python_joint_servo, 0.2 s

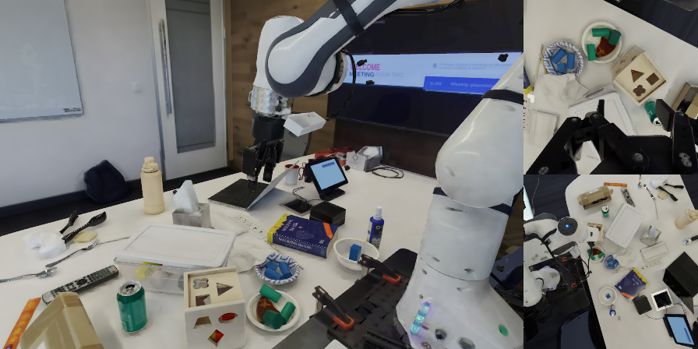R joints 10 -25 8 -157 6 139 -5, 381 122 403, 9 5 -99, -30 95 2, 67. Camera -98 565 661, 69 -64 -34, -67 -74 2
arm.servo_j([0.168, -0.443, 0.139, -2.740, 0.110, 2.420, -0.093])
arm.gripper.move(0.067)

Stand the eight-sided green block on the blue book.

arm.servo_j([0.241, -0.316, 0.035, -2.769, 0.194, 2.538, -0.388])
arm.gripper.move(0.066)
